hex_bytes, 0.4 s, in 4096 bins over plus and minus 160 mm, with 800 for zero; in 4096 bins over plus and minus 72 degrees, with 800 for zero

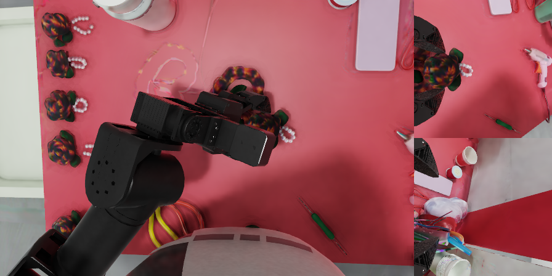R 327 616 -15, -19 59 78, 97 0 24, 92. L 2 807 -104, 51 84 -17, -30 -1 -95, 57. Camera 870, -11 98 -15, 99 12 0

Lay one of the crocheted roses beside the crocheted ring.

8008008008008008000007F37CB89B801801800B0A
